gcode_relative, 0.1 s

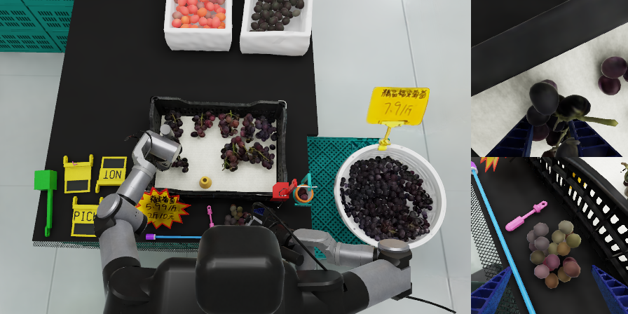R 228 -68 72, 37 65 -67, 87 -49 1, 102. L 483 231 39, 16 6 -99, 90 -42 12, 41. Camera 79 -8 1394, 29 -1 -96, 1 -100 2

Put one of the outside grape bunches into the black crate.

T1 G91 G1 X0.0 Y0.0 Z0.0 A0.0 B0.0 C0.0 S103.1
T2 G91 G1 X1.2 Y-0.8 Z0.2 A0.0 B0.0 C0.0 S65.8
